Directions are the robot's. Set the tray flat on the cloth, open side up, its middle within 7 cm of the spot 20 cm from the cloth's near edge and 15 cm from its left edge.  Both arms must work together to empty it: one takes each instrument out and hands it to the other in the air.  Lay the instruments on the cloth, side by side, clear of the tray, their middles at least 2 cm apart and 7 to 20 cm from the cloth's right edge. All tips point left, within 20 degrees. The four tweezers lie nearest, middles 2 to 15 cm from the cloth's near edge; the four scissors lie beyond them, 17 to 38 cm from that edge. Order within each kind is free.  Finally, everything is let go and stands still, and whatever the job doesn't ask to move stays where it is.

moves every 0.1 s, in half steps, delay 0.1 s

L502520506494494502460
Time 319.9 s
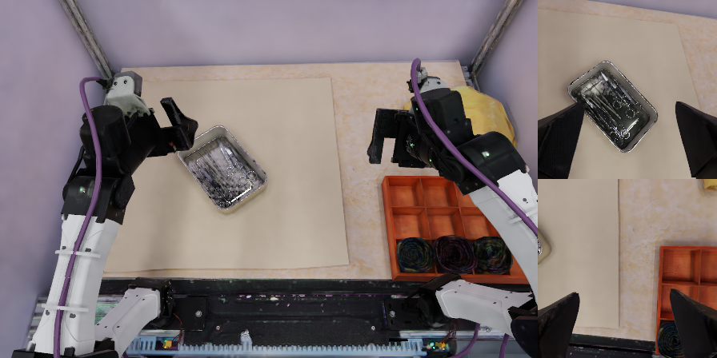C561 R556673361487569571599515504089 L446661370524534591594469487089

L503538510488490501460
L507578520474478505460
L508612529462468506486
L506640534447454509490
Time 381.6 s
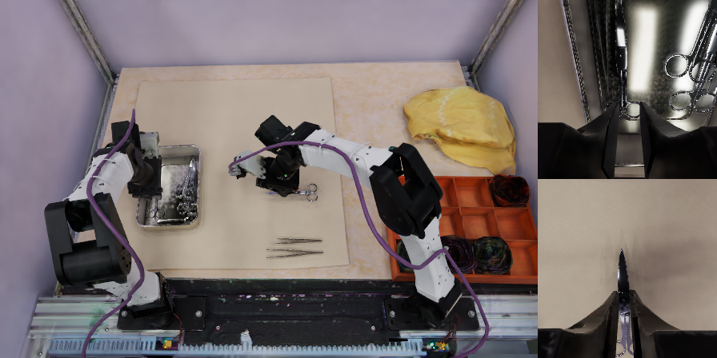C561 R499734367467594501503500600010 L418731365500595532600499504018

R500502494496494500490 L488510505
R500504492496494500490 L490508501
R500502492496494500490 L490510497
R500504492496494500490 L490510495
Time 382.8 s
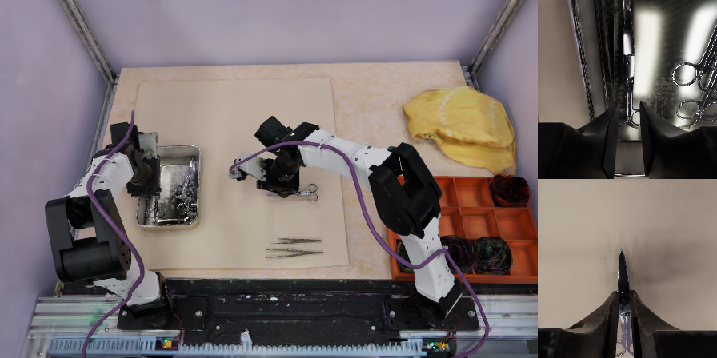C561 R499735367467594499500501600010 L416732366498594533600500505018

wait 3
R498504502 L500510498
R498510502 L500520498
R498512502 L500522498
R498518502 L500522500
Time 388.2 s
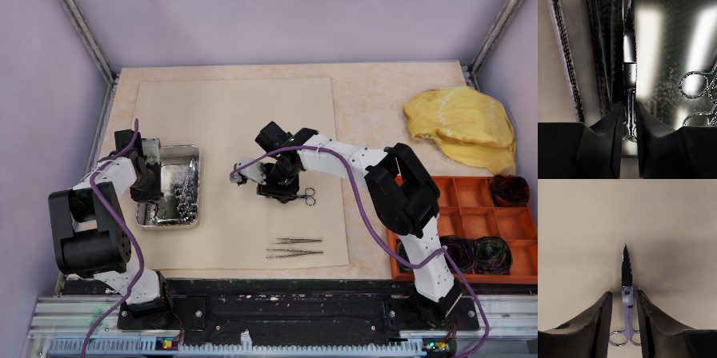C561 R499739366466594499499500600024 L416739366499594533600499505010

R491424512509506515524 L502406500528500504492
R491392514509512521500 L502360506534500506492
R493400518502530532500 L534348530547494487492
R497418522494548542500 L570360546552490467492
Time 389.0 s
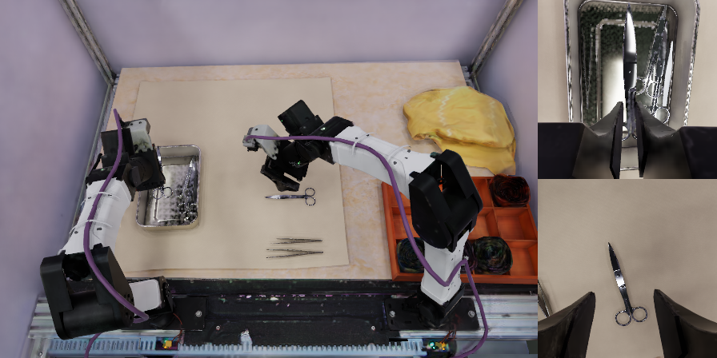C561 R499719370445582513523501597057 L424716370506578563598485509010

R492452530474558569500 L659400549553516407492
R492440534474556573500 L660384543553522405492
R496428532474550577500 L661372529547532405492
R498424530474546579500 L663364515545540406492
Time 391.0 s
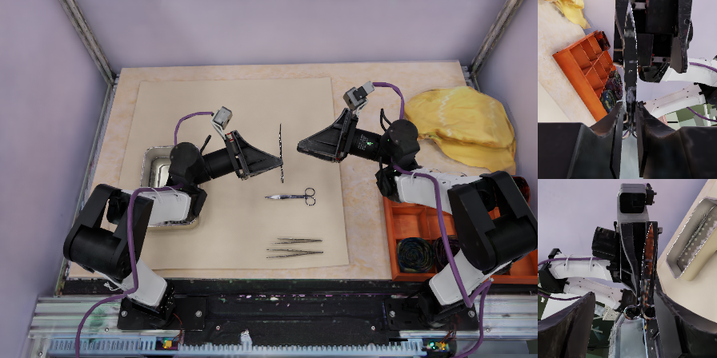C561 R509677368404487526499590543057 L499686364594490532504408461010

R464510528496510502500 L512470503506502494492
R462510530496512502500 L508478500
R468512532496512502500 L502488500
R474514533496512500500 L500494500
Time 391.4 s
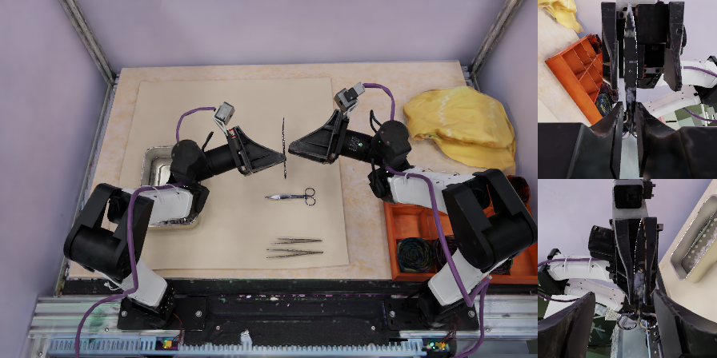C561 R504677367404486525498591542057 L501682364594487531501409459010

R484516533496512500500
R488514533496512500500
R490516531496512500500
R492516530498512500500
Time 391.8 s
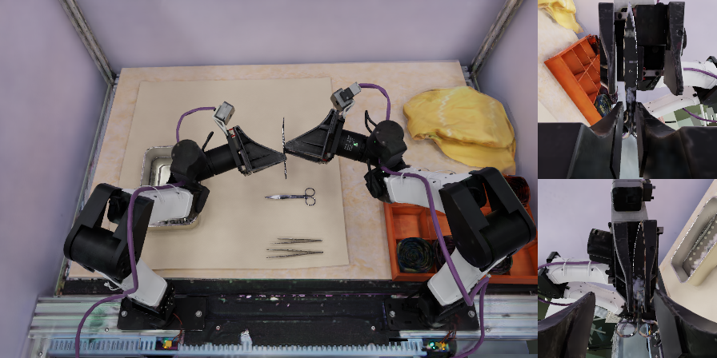C561 R502677368404486526498591542057 L501682364594487531501409459010

R492516530498510498500
R492516528498510498500
R493512524498508500500
R495508516498506500500
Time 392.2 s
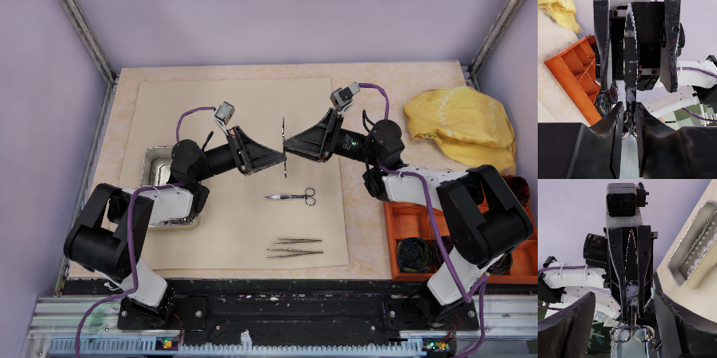C561 R502678370405487528499591541057 L501682364594487531501409459010

R500502508
R500496502
R500494500
R500496498
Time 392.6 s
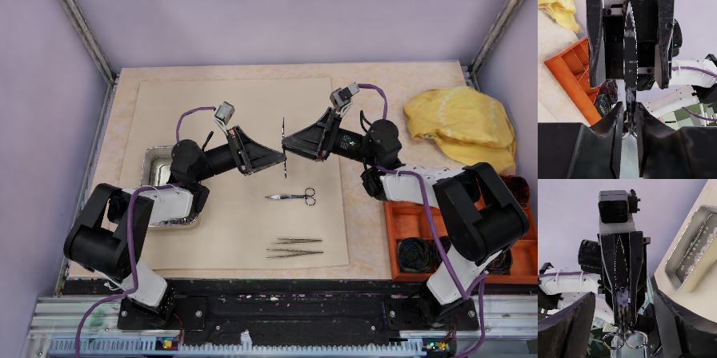C561 R501679372406487531500592540057 L501682364594487531501409459010

R500496498
hold
hold
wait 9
R500498498500500500460
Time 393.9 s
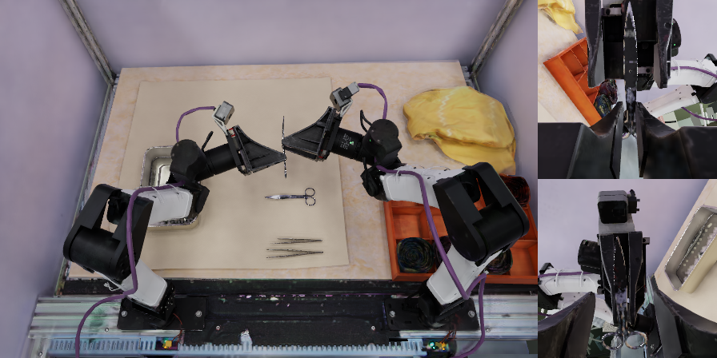C561 R501679372406487530500591541057 L501681364594487531501409459010

R500498498500500500460
R502498498500500500460
R502498498500500500480
R500498498500500500486
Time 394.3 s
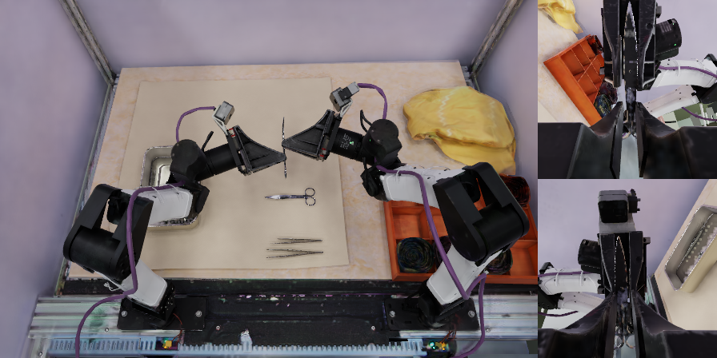C561 R501679371406487530500591541012 L501681364594487531501409459010

R500500498500500500490
R500500498500500500490
R502500500500500500490
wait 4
L500500500500500500514
L500500500500500500509
L500500500500500500508
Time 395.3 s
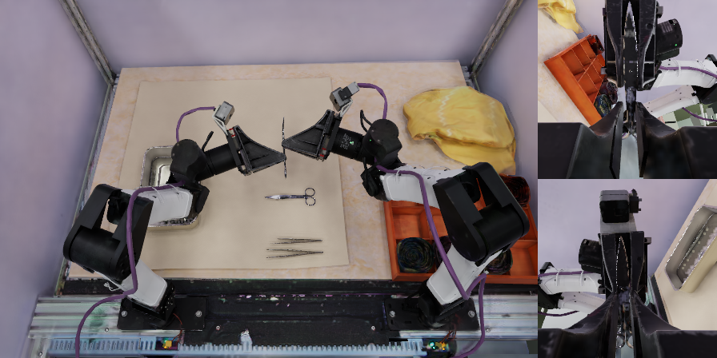C561 R501679371406487530500591541010 L501682364594487531501409459015

hold
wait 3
R516502503502502498490 L480500499
R534506506502504494490 L460502500
R529530522511510479490 L423508512500488506500
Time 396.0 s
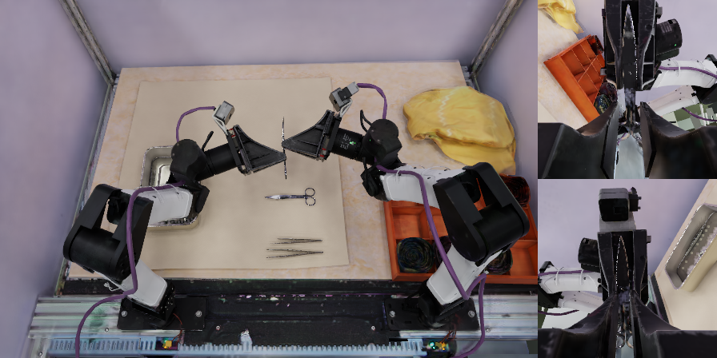C561 R501679371405487529500591541010 L501681364594487531501409459019

R524556539516516461490 L394518524497476510500
R503590546523516439490 L382542539493456524500
R491608556526514425490 L385564550486444535500
R489610555533508418490 L391588552479438547500
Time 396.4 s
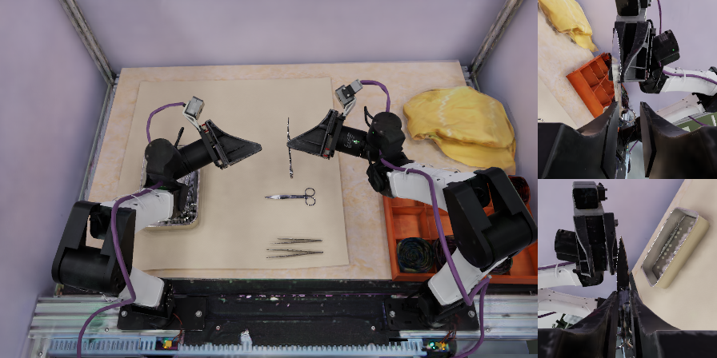C561 R504684375406499534517586548010 L486678369589488545511412454019

R491614548535502412490 L389608556471434556500
R496624532531490408490 L381626551462436566500
R505636524528484403490 L375634545458438572500
R513642515522474403490 L370624531456446578500
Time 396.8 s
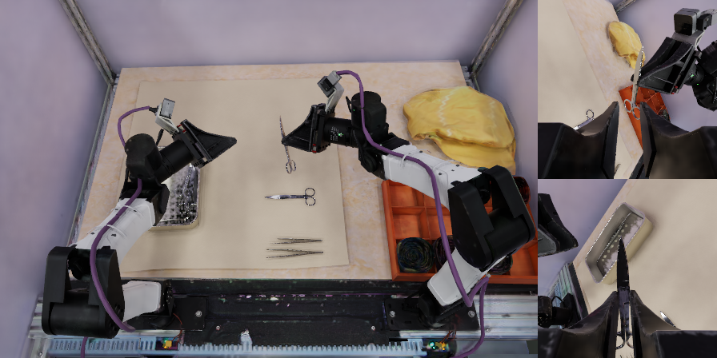C561 R501692382411525537544563564010 L470684377571508570543417465019

R522640503520468403490 L367620514455452582500
R528628494517458407490 L364616494449462583500
R533618488515452411490 L363614478445470585500
R535606484513446415490 L362608460439478585500
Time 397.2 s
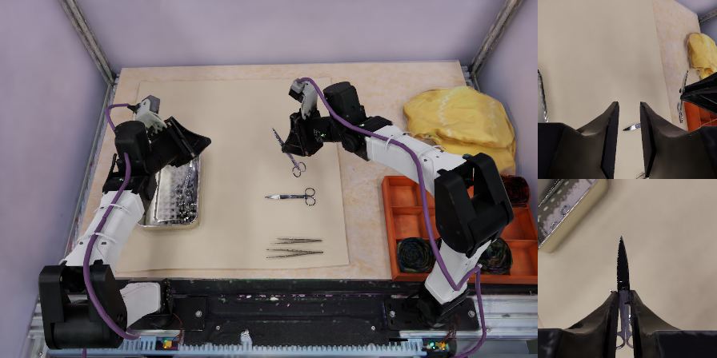C561 R501706385423555531554532578010 L452694382544539581576436490019

R539600480511440416490 L365606450435484584500
R542596472507434420490 L368610434429492582500
R544592468502430424490 L368608424425498580500
R546588467498432432490 L371604415422506576500
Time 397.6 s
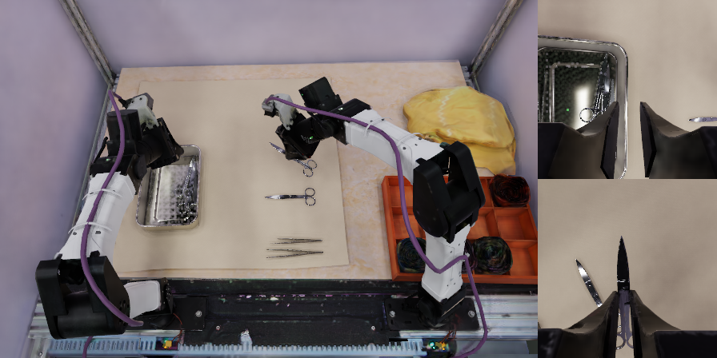C561 R503715385439577519538506592010 L434702380515567573595470507019

R546584467494434438490 L375596409418510571500
R544584468491446447490 L393604412424514560500
R538586470490456457490 L409612415431514550500
R532578474490470471490 L438614430448510533500
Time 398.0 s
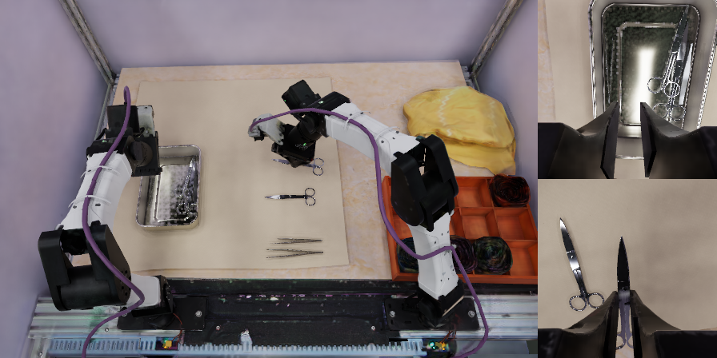C561 R507724383457590507510498599010 L418714373492587549600505507019

R523570479491482479490 L461616446463506518500
R517554483491490487490 L480600457473502509500
R515548483491496489490 L487578473486500503500
R513546481489498489490 L489550485492498502500
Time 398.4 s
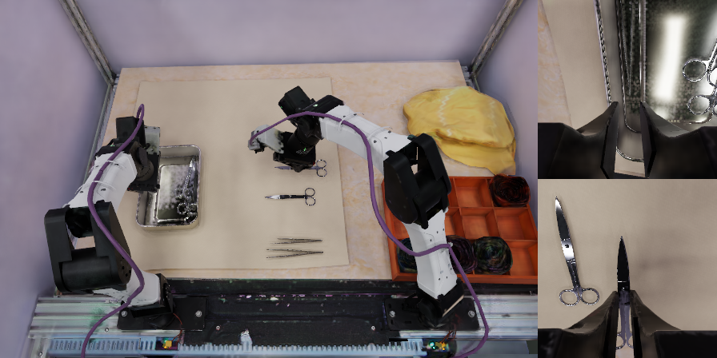C561 R508728382462593504501496600010 L413727367485592536599516501019

R513546481489498489490 L491536485494498502500
R513546481489498489490 L493532484490496501500
R513546479489498489490 L493532478488496499500
R513542479488500491490 L495534474486496499500
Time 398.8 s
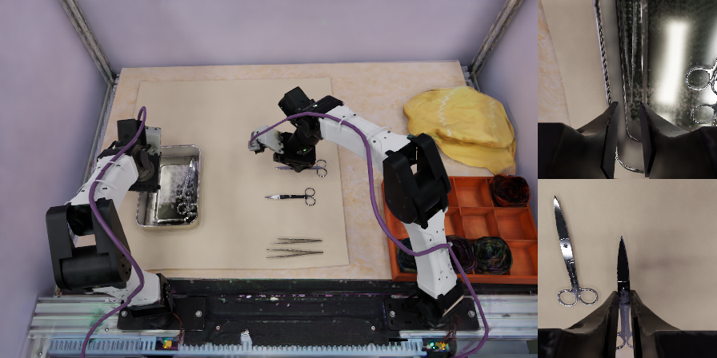C561 R509729382463593503500497600010 L413728368484591538599517500019

R509530482490500493490 L496534472486496499500
R504510492 L495530474488496499500
L497520480490496499500
R500492498 L498506492
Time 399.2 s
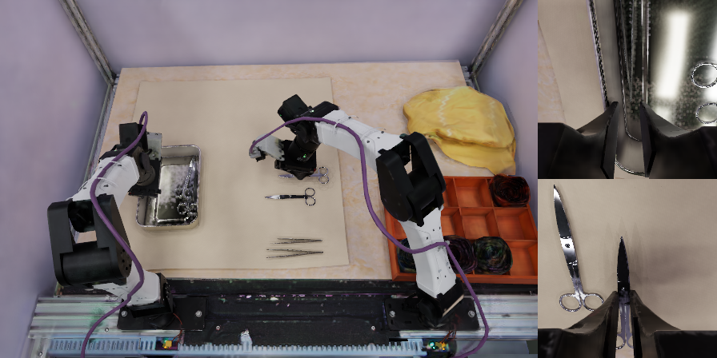C561 R510735380467594499500501600010 L412732366484593534599517500019

R500492500
R500492500
R498492500
R498492502
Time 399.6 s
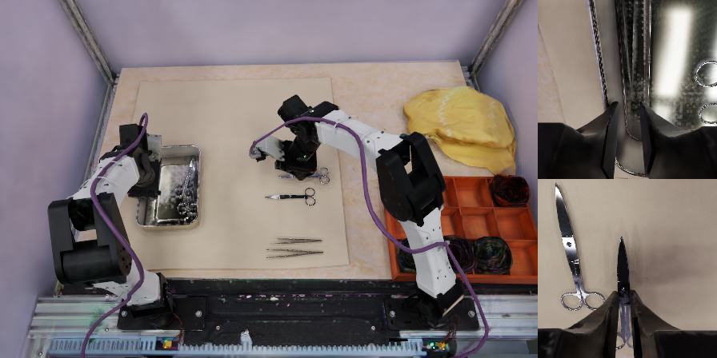C561 R510735379467594498500502600010 L412732365483593533598517501019

R498492504
R496492504
R496492504
R496492504
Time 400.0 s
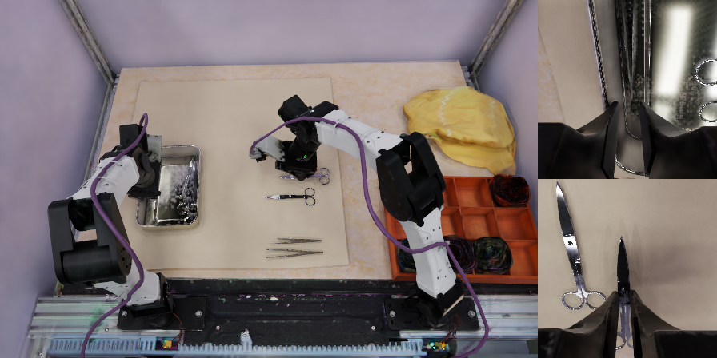C561 R511735379468595498500502600010 L412732365483593532598517501019

R496492504 L500496504
R496492504 L500496504
R496492504 L500496504
R496494504 L500498504
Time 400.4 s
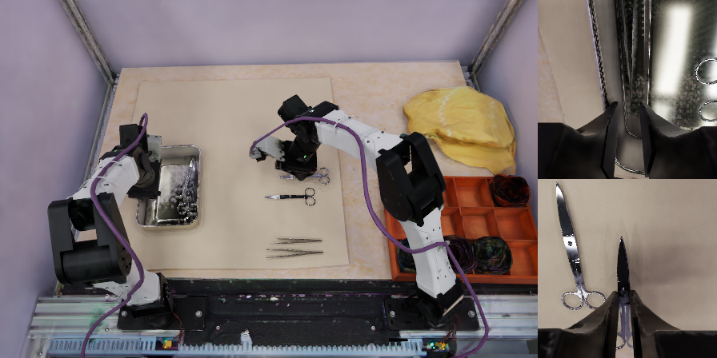C561 R510735379467595498500502600010 L412732364483593532599517501019

R498496502
hold
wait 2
R498504500 L500510502502500500493
R500508500 L500518504502500500493
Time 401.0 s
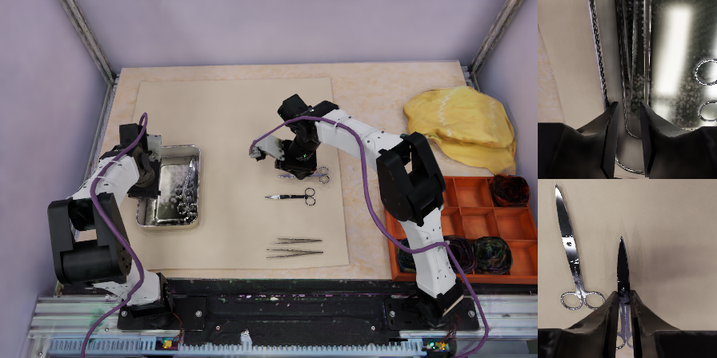C561 R510734380467594498500502600010 L412732365483593532599517501018

R500512500 L500524504502500500495
R498518500 L500530502
R500524500 L502532498
R500526498 L502530494
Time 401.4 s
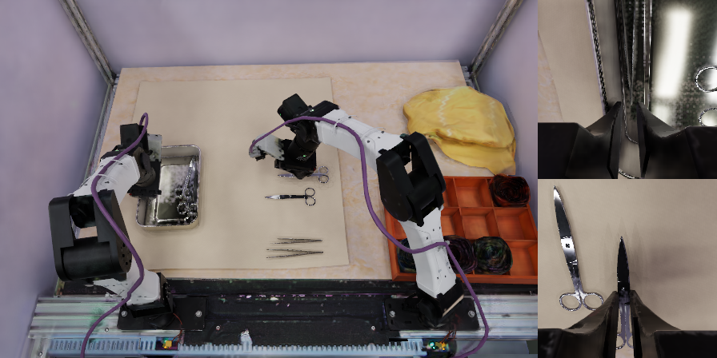C561 R510734380466594499500501600010 L412734366483593533598517501012

R502532494 L502530494
R506540492 L502530494
R507542488 L502528494
R509540488494500496490 L502524494
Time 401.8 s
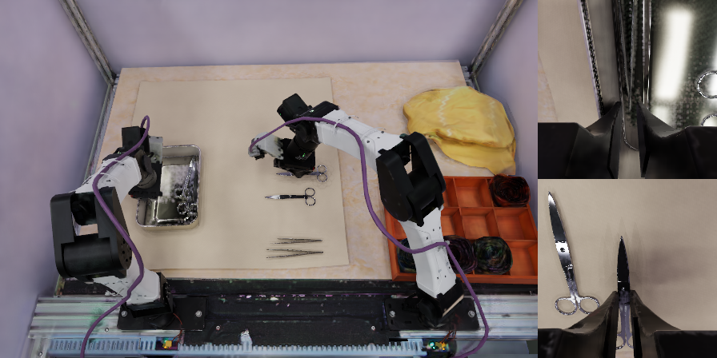C561 R509735381465594501500499600010 L412736366483593533599517501012

R509536488494500496490 L502518494
R507534488494500496490 L502516494
R509534488494500496490 L502516492
R509534488494500496490 L503516490
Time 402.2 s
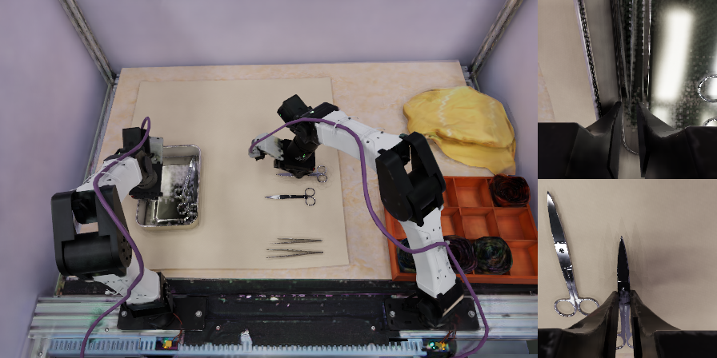C561 R509735381465594501500499600010 L412737366483593533598517502012

R509532488494500496490 L503514490
R506526492 L500508496
R502516496
R500508498
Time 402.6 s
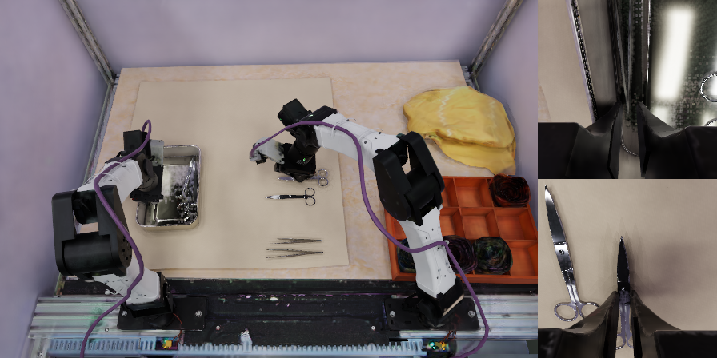C561 R510739380467594499500501600010 L412738365483593533599517501012

hold
hold
hold
R500498498500500500515 L500502500500502500489
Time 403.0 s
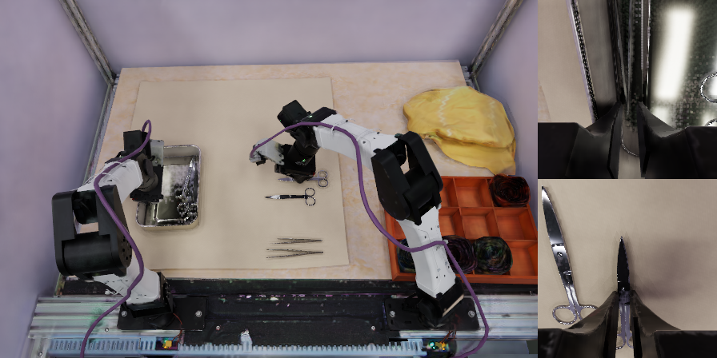C561 R510740380467594499500501600010 L412738365483593533599517501012

R500498498500500500515 L500502500500502500489
R500498498500500500514 L500502498498500500494
hold
hold
